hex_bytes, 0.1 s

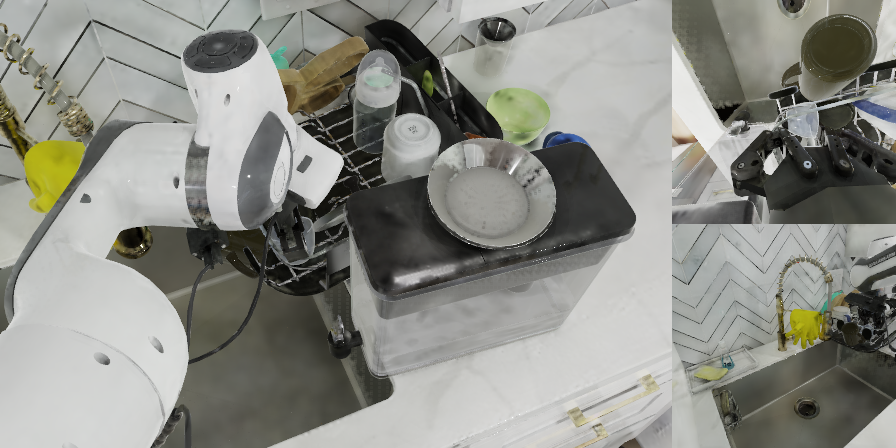R -58 730 488, 14 99 7, -24 -4 97, 46. Camera 832, 0 82 57, 100 1 0

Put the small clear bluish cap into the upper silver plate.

7EB7FE7DD8117EC7FCEEE
